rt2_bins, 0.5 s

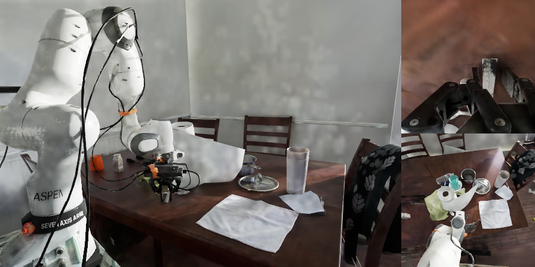R 416 137 15, 5 5 -100, -70 71 0, 32. Camera -118 -631 478, 68 70 -20, 71 -70 -3

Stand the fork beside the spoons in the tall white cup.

0 129 128 128 128 127 128 158
